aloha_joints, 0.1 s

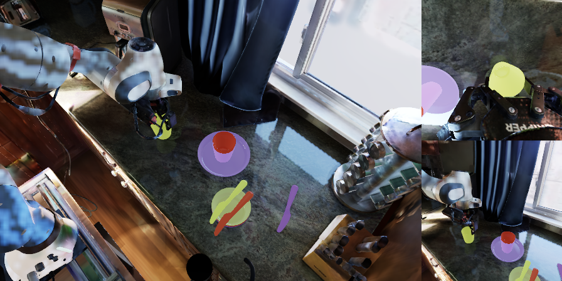R joints -1 1 6 -138 0 139 -2, 491 39 75, 0 0 -100, -10 99 0, 77. Camera 198 -519 921, 37 38 -85, 72 -69 0
[-0.023, 0.012, 0.100, -2.404, -0.004, 2.431, -0.033, 0.87]

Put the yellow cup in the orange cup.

[-0.024, 0.005, 0.100, -2.404, -0.002, 2.421, -0.037, 0.41]
